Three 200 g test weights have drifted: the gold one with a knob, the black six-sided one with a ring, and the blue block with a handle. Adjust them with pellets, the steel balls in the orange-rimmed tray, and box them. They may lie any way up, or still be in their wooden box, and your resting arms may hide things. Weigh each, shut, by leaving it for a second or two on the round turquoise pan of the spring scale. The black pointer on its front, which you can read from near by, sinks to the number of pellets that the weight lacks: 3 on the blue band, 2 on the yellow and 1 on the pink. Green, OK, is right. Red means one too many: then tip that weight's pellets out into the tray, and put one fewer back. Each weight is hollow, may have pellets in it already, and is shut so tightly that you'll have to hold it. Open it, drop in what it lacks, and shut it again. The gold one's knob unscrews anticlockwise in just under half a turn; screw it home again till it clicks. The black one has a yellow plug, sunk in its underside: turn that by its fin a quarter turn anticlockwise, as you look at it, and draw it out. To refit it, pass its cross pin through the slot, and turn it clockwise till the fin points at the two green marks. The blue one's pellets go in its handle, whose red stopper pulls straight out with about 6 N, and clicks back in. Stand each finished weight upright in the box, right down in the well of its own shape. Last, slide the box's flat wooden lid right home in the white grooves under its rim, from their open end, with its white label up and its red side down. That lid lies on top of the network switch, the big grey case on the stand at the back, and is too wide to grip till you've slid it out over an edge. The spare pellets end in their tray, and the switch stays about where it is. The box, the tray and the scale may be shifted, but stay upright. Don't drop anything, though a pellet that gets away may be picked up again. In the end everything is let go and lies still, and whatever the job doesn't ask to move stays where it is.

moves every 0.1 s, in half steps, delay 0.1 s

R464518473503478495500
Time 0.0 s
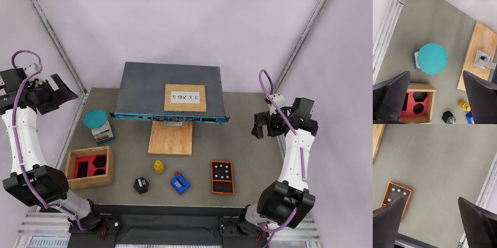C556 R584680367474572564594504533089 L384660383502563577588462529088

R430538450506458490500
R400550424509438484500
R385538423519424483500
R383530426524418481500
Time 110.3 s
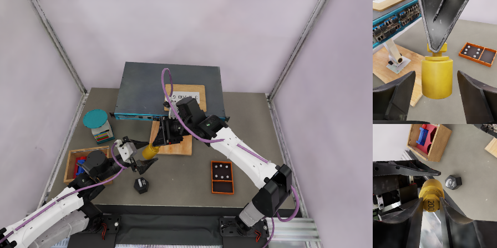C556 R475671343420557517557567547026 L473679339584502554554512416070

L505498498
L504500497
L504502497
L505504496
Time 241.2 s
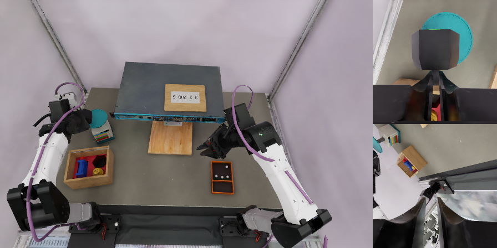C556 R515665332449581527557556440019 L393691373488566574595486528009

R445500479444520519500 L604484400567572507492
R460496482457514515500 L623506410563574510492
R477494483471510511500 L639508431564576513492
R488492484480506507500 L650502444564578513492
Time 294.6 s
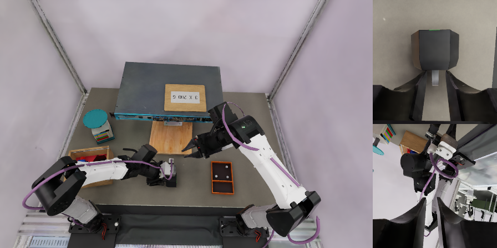C556 R504666329441580507537534414017 L482735329567574500501499400032

hold
L489482503
L482464504
L473448503
L468438500
L471460495
L476484485493502505500
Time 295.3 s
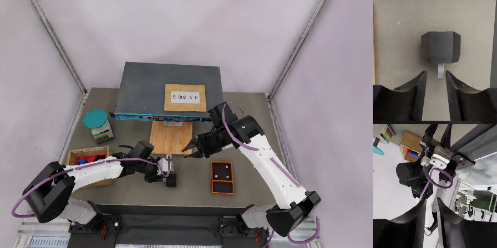C556 R504666329441580507537534414017 L480727331569572504502503400032

L481506480490502506500
L483510481490502506500
L487508486493502505500
L489506487494502503500
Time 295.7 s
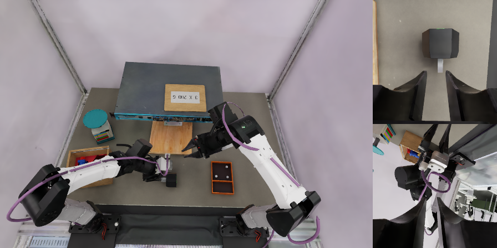C556 R504666329441580507537534414017 L479726331568573503502502400032

L491504488494502503500
L495502493
L497500496
hold
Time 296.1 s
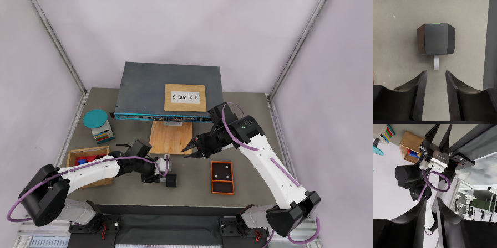C556 R504666329441581507537534413017 L477726329567574500501499400032

hold
L503498504
L503498504
L503498504
L503498504
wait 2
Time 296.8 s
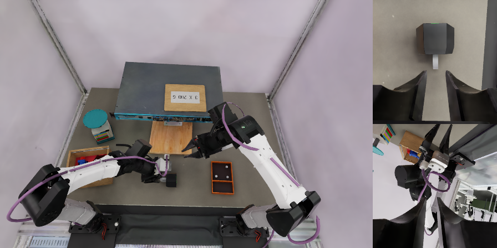C556 R504666329441581507537534413017 L477726329567574500501499400032

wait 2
L504508500502500485500
L509516500501500469500
L510524499500500454500
L510530490499500449500
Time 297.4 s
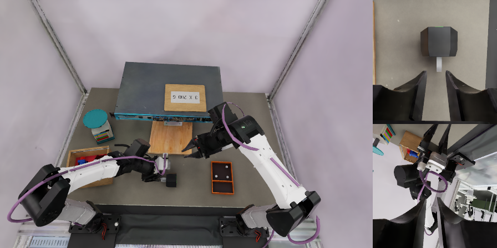C556 R504666329441581507537534413017 L478727330572569501501500400032

L519520490501502445500
L526510494501502448500
L523508495500504454500
L521506496499502456500
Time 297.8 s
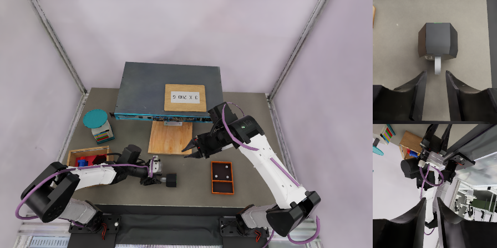C556 R504666329441581507537534413017 L479732330585552501502499400032

L517504494501502457500
L515506490499502456500
L510498490500502468500
L509486491502502476500
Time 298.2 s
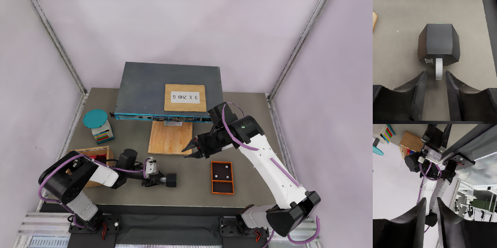C556 R504666329441581507537534413017 L480736330593537501502497400032

L508478493504502484500
L501486489500502491500
L495500484
L492508482493500501500
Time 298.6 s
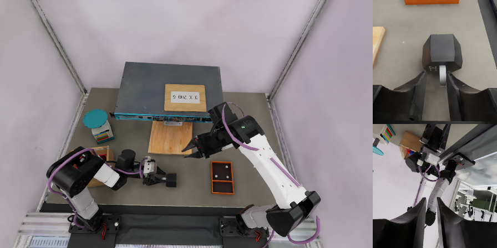C556 R504666329441581507537534413017 L483732331596528501500502400032

L492510482492498502500
L495510488495498502500
L497506496
L500502500
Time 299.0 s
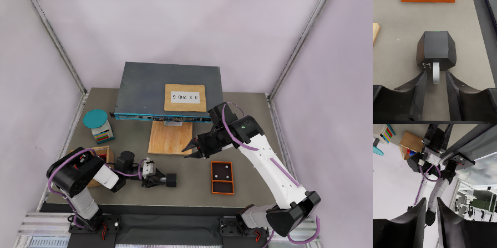C556 R504666329441581507537534413017 L482733329596528500501499400032

hold
L500504500
L500506500
L500504500
L499504502
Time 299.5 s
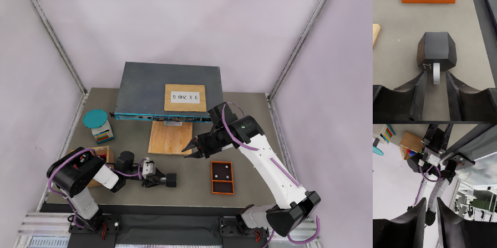C556 R504666329441581507537534413017 L482733329596528500501499400032

hold
hold
L499502502500500500468
L499502502500498500468
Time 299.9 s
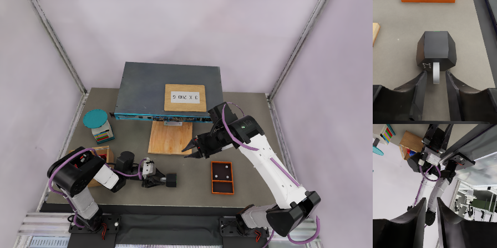C556 R504666329441581507537534413017 L482733329596528500501499400027

L499502502500500500478
L500500500499500502492
L500500500499500502492
L500500500499500502492
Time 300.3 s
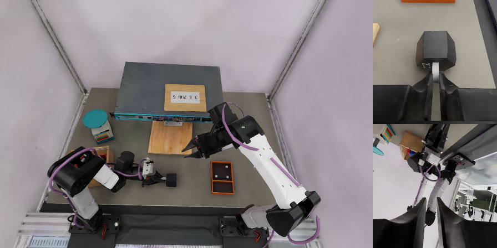C556 R504666329441581507537534413017 L482733329596528500501499400009

hold
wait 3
L496474503
L496446503501498503492
L474420511508498514492
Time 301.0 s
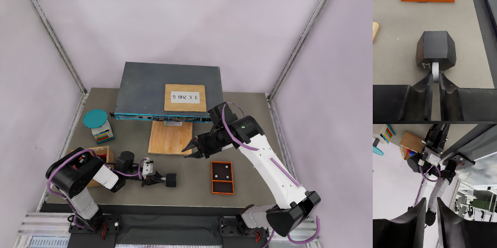C556 R504666329441581507537534413017 L481733328596529500501497400009

L456398521520500522492
L425396532526504540492
L400414527522506556492
L379444513513510571492
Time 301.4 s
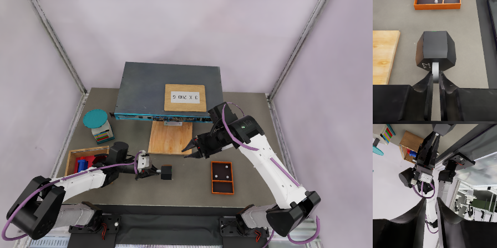C556 R504666329441581507537534413017 L475715334592538507504508400009

L362460501509514583492
L353452496513516587492
L352440495518518588492
L356442496517520585492
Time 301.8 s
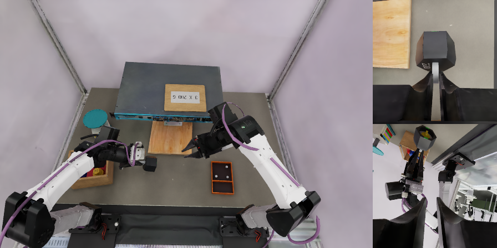C556 R504666329441581507537534413017 L457705339573568511499517401009

L356446500514518586492
L355446511512518582492
L353446522512518582492
L349454526509518583492
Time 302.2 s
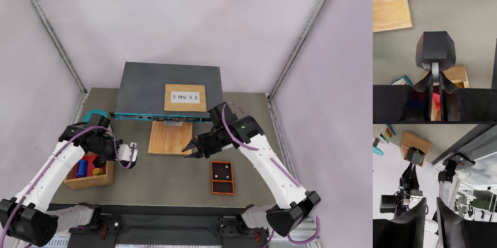C556 R504666329441581507537534413017 L437696339542590513485521403009

L346460527508520584492
L356494537501518585492
L366522547496516585492
L397546555494512577492
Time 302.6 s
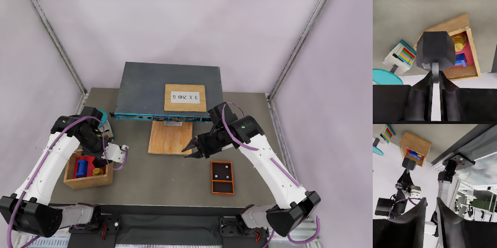C556 R504666329441581507537534413017 L416692342506599513472514405009

L421560557494510565492
L448544544498506545492
L468522537505504528492
L484502530510504515492
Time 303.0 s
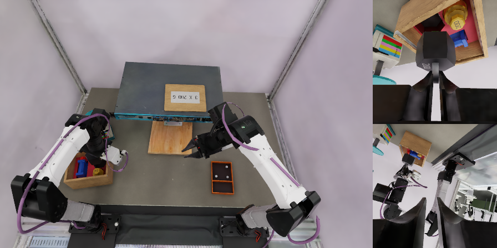C556 R504666329441581507537534413017 L406700346480598505466498406009

L490498522509504509492
L493500517505504507492
L494502515505504507492
L496502511503504506492
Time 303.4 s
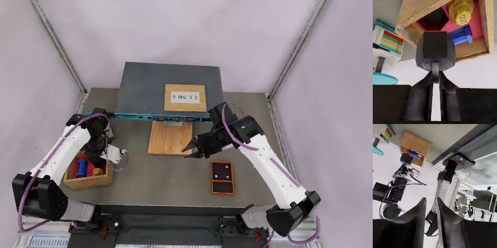C556 R504666329441581507537534413017 L405700348477597508466499406009

L498502508
L502500505
L503502504
hold
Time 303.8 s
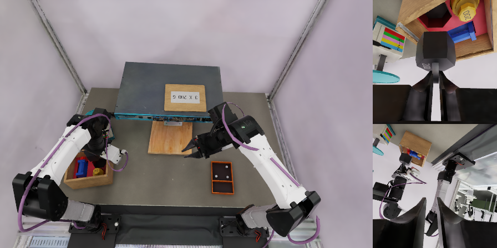C556 R504666329441581507537534413017 L404700349475596510465500406009

hold
hold
hold
hold
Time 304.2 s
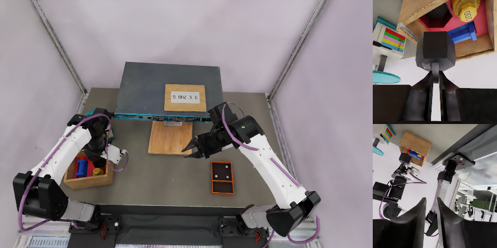C556 R504666329441581507537534413017 L404700350475596510464500407009

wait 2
L501520498
L501540498499502502492
L501556498
L501554503
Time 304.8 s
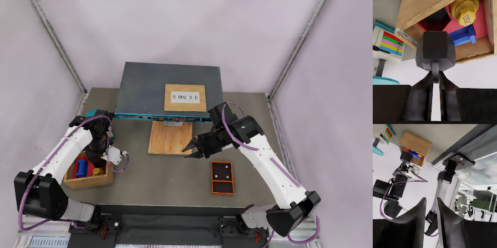C556 R504666329441581507537534413017 L404704349474596508464498407009

L500544512
L501526514507500499492
L499520513507500499492
L499518511
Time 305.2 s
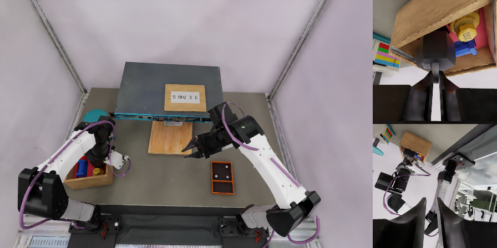C556 R504666329441581507537534413017 L405711348474596508464497407009

L498520508
L497520505
L499518506
L497518505
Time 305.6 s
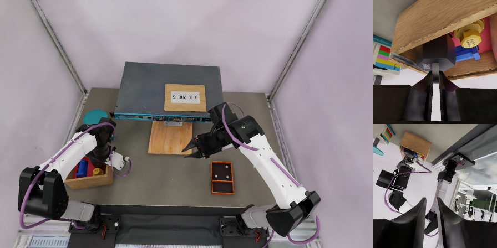C556 R504666329441581507537534413017 L405714349474596509463499407009

L497518505
L498512503
L498506503
L498500503
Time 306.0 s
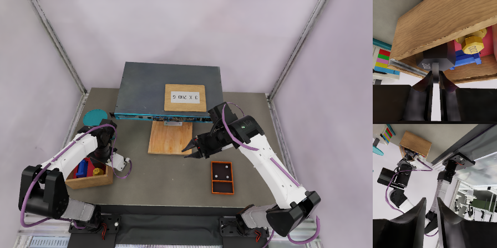C556 R504666329441581507537534413017 L405716349474596509463499407009

hold
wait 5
L497504501
L496506503497498501492
L496508503
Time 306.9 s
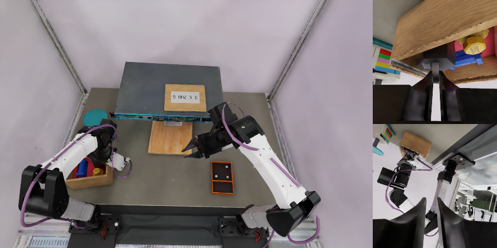C556 R504666329441581507537534413017 L405717349474596510463499407009

L498510503495498502492
L497508505
L499506506496498500492
L500508504
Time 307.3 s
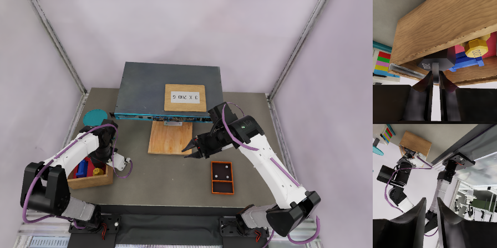C556 R504666329441581507537534413017 L405718350473596508463497407009

L500510504500498500492
L500510504
L501514503504500497492
L498518499
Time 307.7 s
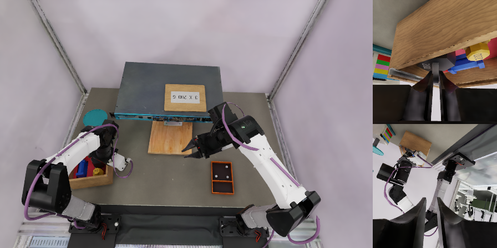C556 R504666329441581507537534413017 L405720350473596507463496407009

L498516499
L500514500504500497492
L502514501
L500516500
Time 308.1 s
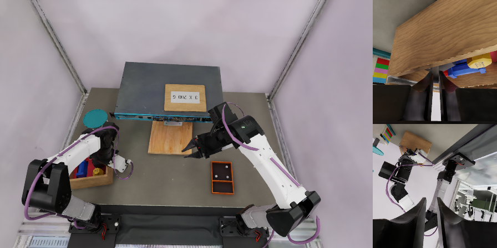C556 R504666329441581507537534413017 L405723350473596508463497407009

L502514501505500498492
L502516501
L500514500
L499506502
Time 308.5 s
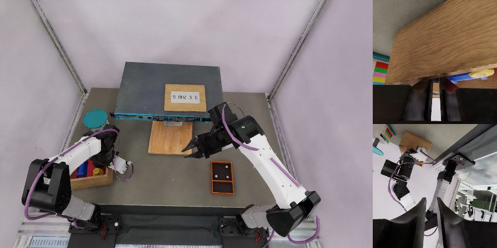C556 R504666329441581507537534413017 L404725350473596509463499407009

L500506500
L501506498
L501506498
L501506498
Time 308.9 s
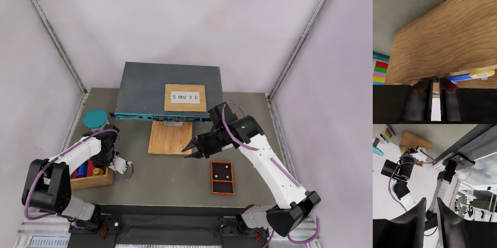C556 R504666329441581507537534413017 L404725350473596510463499407009

L501506498
L501506498
L501506498
L500500500
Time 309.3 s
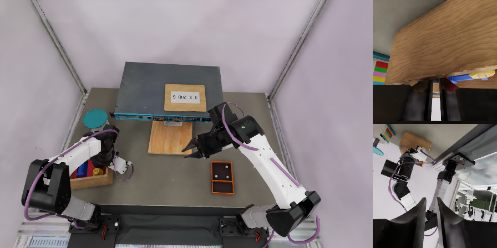C556 R504666329441581507537534413017 L404725350473596510463499407009

hold
hold
hold
hold
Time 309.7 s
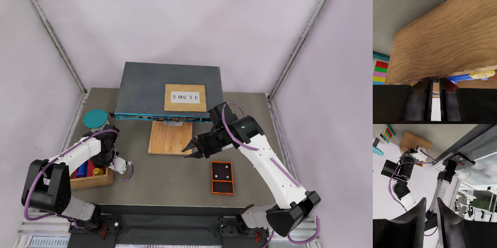C556 R504666329441581507537534413017 L404725350473596510463499407009

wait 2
L502500501500500500514
L502500501500500500510
L500500500500500500509
hold
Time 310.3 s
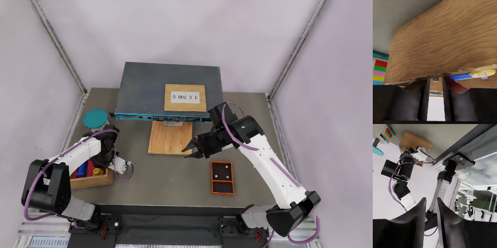C556 R504666329441581507537534413017 L404725350472595511463499407019

hold
hold
R504496514511494492540 L504484497
R505490528522488485540 L503468499
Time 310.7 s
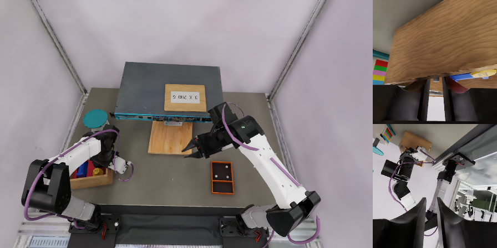C556 R504666329441581507537534413022 L404725350472595511463500407019

R510480549541478472540 L503442499
R512466566558468466515 L503414504
R519460570566462459511 L503398502506496497500
R522462567569460454500 L504396493508492493500
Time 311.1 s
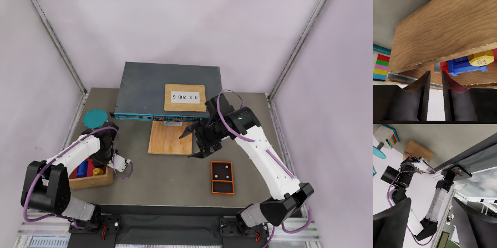C556 R504664337449585515547542423068 L404719351472595511463500407019

R522464563569458449500 L504418477510480487500
R525466562570460447500 L504438468512470482500
R528464566571460446500 L509450464517454473500
R527460570571462446500 L509452464523444467500
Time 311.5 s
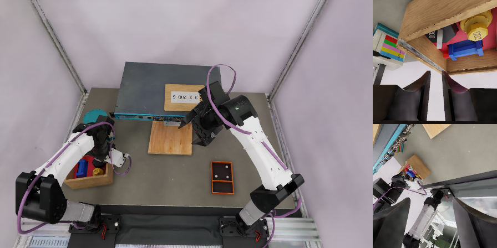C556 R506659347462586534569550448070 L405709350476596515468507405019

R526454576572462444500 L514446467528432463500
R523450579572462444500 L519442469529424459500
R521448582573462442500 L524440470529418456500
R516442587575462443500 L524444470526414453500
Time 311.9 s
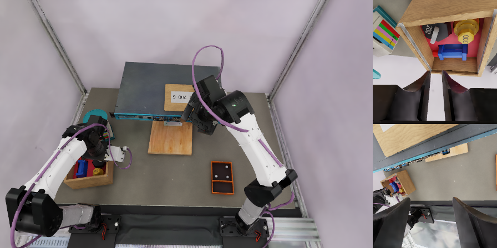C556 R509656355475582552588542477070 L405703345485597520497520402019

R507448600576460446500 L525444468524412452500
R498454611576460446500 L526444469525412450500
R487476614567464453500 L528444470525412450500
R479492607557468459500 L528442470526412448500
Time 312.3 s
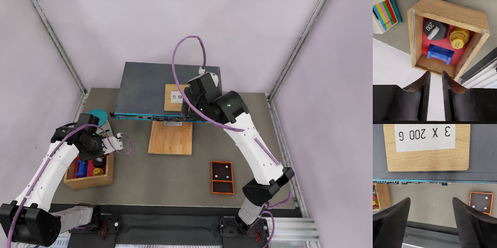C556 R510654367482571569598520505070 L407697341494596528537528412019

R478488589548474472500 L528442474525412450500
R482478574541482484500 L529442477524412449500
R484470553532490492500 L530442480524410449500
R490468538524496497500 L529442484522410448500
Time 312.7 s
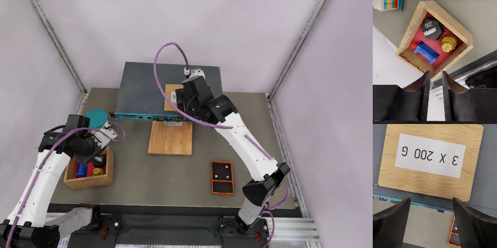C556 R507658376482563576598502522070 L409691336499593537572526436019

R496468528521500500500 L529442484522410448500
R497472521517502503500 L527440488522410448500
R498476520515502502500 L526440487524410449500
R500478516512502502500 L524438486524410449500
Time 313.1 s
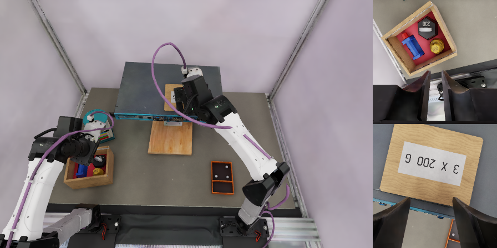C556 R506656379481560578597500524070 L412685333501589546595514471019

R501478514511502501500 L522442489522416453500
R500484509508502502500 L517444491522422457500
R503488504 L511452497517436466500
R502492501 L509460500516446472500
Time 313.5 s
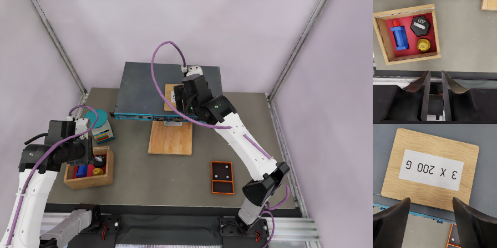C556 R506654381481556581597499523070 L415680330501585553600495508019

R501496498 L507466504512464482500
R502498497 L503472506511476488500
R502498497 L501474507510484494500
R502500497 L500472509511490497500
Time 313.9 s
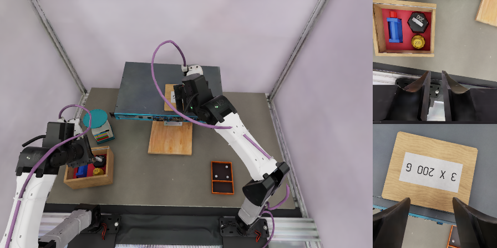C556 R506654381481555581597499523070 L416679329499584554596487523019

R502500497 L498474508511492497500
R502500497 L500472509511494497500
R502500497 L501476507510494499500
R502498497 L499486506507496499500
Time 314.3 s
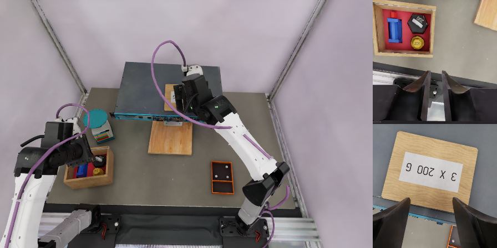C556 R506654381481555581597499523070 L416677329498583556596485525019

R502498497 L498494503
R502498497
hold
hold
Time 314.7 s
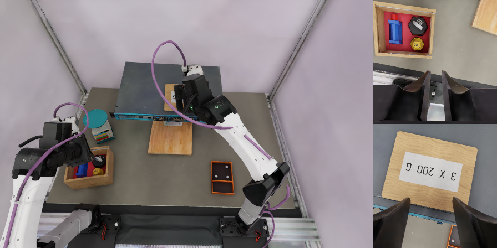C556 R506654381481555582597499523070 L416675329498582557595484526019

hold
hold
hold
hold
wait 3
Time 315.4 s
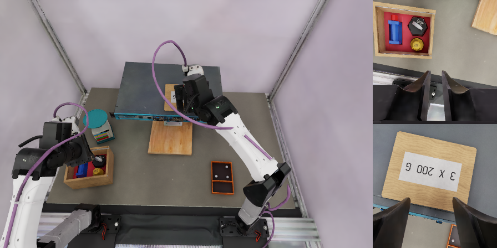C556 R507653381481555582597499523070 L416675329498582558595484526019

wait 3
R504478534505506503500
R511452568510512508500
R513450596514516508500
R510464606516518509500
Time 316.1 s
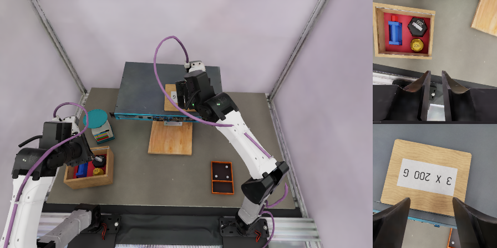C556 R508650386483552584598501519070 L416675330498581558595484526019

R507492598511516504500
R500510596510514503500
R499512600513516505500
R500512591513516505500
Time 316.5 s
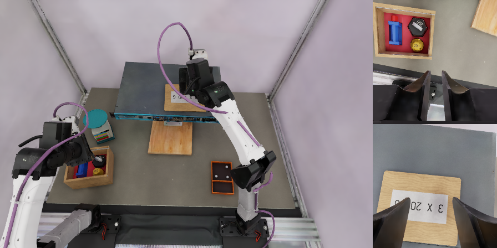C556 R510650400489550586599502512070 L416675330498582558595484526019

R500510582513516505500
R499500572513514505500
R497496563513514505500
R499490547511512504500
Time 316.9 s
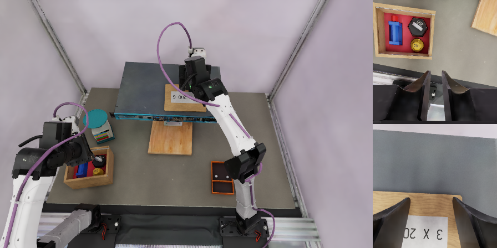C556 R510656410493549587600502507070 L416675330498582558595484526019

R499498534507510504500
R500504525505508503500
R503508520503508504500
R501508519503508502500
